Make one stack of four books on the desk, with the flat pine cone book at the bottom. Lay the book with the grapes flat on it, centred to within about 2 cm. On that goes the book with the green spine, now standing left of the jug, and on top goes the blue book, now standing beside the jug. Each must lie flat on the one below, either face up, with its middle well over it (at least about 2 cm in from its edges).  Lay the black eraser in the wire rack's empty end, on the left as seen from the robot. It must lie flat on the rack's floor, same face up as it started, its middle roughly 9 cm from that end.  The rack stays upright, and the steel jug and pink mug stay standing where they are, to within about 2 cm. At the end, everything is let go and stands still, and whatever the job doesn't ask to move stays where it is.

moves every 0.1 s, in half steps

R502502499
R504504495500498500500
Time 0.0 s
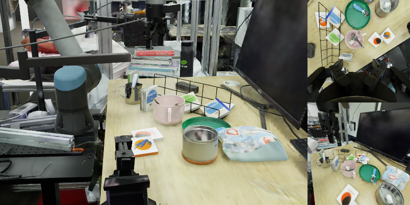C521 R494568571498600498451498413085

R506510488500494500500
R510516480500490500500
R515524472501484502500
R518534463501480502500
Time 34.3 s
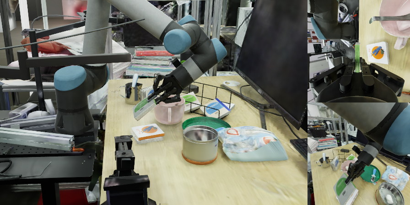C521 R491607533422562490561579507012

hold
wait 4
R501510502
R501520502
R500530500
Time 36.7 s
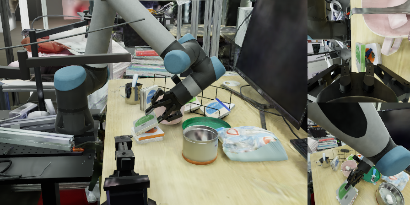C521 R491623534422561490561579508044

R527524503500500500513
R527520503499500498505
R531524502
R534524503
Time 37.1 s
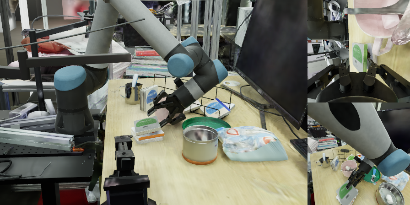C521 R493625534421561490561579508053

R530522503
R541500505
R549478507
R547436518498504494508
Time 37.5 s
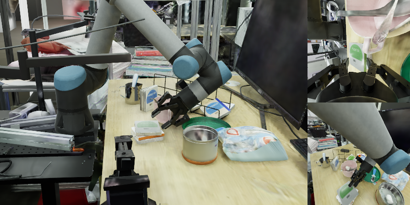C521 R497626535422561490561579508053

R543398526496508488508
R528368536494514482508
R514344544494518477508
R504346544494520477500
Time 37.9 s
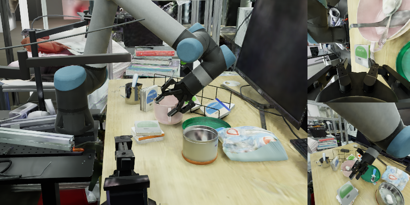C521 R501613538425565493565576503060

R499356540494518477500
R498392528496514483500
R500428520496508488500
R501456512497504492500
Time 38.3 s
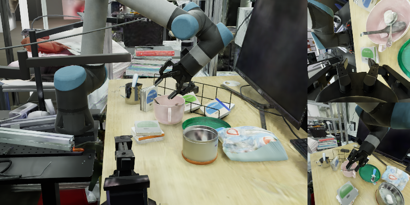C521 R501600542429570496570571498060

R502474506
R502484503
R503488500
R503492500
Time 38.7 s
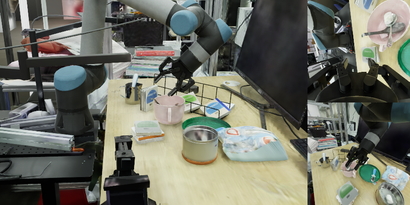C521 R501598543430571496571570497060

R502494499
hold
hold
hold
